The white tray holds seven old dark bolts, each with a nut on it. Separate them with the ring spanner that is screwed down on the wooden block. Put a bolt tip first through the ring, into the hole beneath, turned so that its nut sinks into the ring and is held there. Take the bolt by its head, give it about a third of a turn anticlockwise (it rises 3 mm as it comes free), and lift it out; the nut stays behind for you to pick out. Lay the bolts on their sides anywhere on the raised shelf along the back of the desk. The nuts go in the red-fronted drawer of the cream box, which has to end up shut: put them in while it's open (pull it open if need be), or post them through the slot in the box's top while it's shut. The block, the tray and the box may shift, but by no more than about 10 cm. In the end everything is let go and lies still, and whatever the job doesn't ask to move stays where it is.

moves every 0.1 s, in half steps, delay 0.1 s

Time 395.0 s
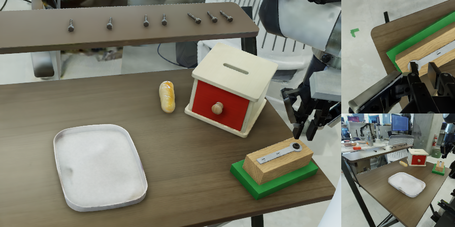C539 R585651427499600498400499499023e549514341

R504512544503492498500
R500508546506492499500
R500508546506494499500
R499510547509494500500
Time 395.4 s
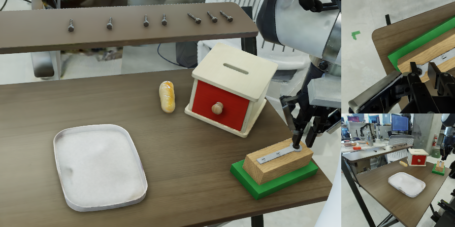C539 R586654426500600496400500499023e549517343

R499512547509494500500
R499508547509494500500
R498502549509494500500
R499498551511494499500
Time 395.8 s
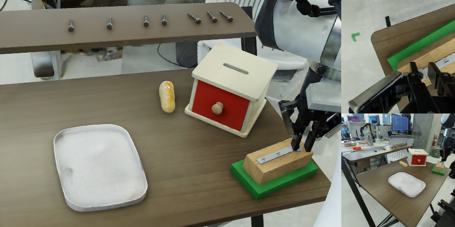C539 R586656426500600495400500499023e549518344

R499494551512494500500
R498494549512494500500
R498494549512494500500
R499496542511496499500
